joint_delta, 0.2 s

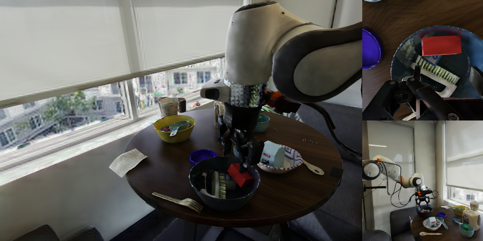R joints 16 4 8 -113 -8 122 -38, 552 225 101, 14 -6 -99, -92 37 -15, 69. Camera 298 622 412, 69 -62 -38, -69 -72 -8

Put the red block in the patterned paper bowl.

R496486499483500506486499
